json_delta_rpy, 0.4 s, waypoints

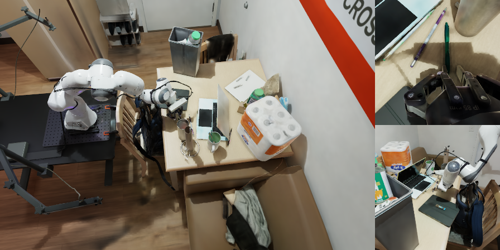R 654 -64 19, 25 -42 -87, -86 -51 0, 28. Camera 608 -884 1504, 6 46 -89, 99 -13 1

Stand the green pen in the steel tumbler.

{"arm": {"position": {"x": 8.5, "y": 1.2, "z": -4.2}, "rotation": {"roll": -0.4, "pitch": -0.6, "yaw": 0.4}}}
